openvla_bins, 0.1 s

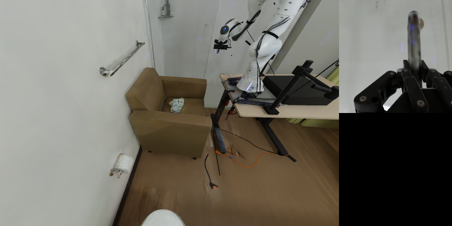R 581 -796 1316, 29 -21 93, -95 -21 25, 23. Camera 597, -2 -72 -69

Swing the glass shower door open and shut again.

129 131 124 128 126 127 0
